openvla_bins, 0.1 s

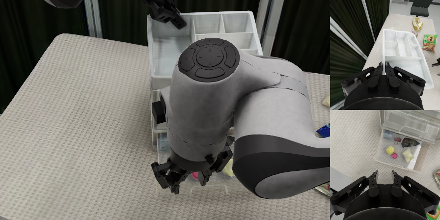R 42 127 784, -3 57 82, 95 -25 21, 43. L 25 -185 893, 60 51 61, 5 74 -67, 5. Camera 769, 0 -67 -74

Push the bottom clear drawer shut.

128 134 136 135 133 135 128 128 128 128 128 128 128 1
